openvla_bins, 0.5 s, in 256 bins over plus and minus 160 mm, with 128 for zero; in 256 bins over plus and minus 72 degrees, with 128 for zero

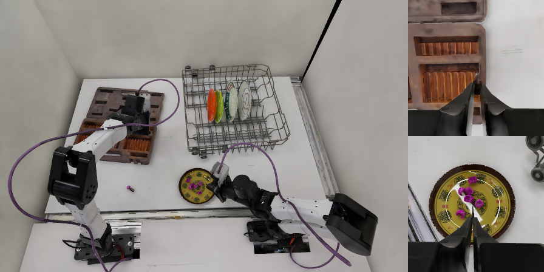R 19 190 956, -80 -22 57, 52 -72 46, 2. L -241 -24 1041, 6 -8 99, 100 5 -6, 10. Camera 984, 2 -53 -85

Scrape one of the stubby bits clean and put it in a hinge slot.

128 127 128 128 129 128 0 109 121 160 127 128 127 0
